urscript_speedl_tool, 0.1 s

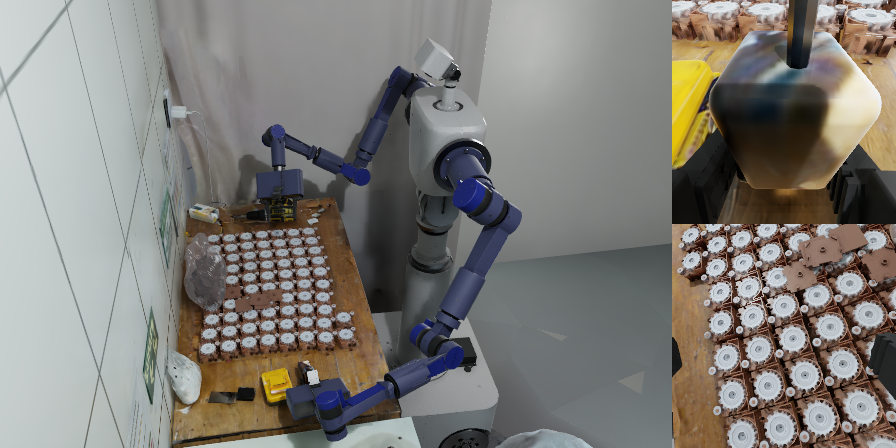R -177 1074 1612, 6 74 -67, -98 19 12, 81. L -73 1257 1085, -26 42 87, 96 1 28, 31. Camera 1291, 0 56 83, 100 0 0

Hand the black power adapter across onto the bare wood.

speedl(in_tool([0.000, 0.000, 0.000, 0.00, 0.00, 0.00]), a=5) # right
rq_move(0) # right
speedl(in_tool([-0.016, 0.001, 0.005, 0.00, 0.00, 0.00]), a=5) # left
rq_move(255) # left
